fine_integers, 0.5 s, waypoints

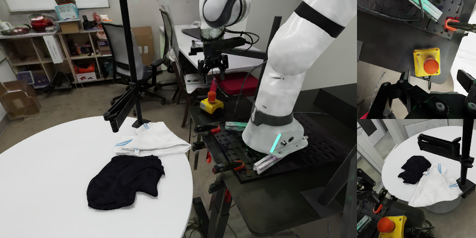R 96 -259 291, -7 20 -98, 95 30 -1, 83. Camera 421 446 659, -19 -78 -59, -97 23 0
9599,-25896,29091,-17506,-23831,-1839,8300

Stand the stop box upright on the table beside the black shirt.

9612,-25234,22782,-17974,-23571,-1986,8300
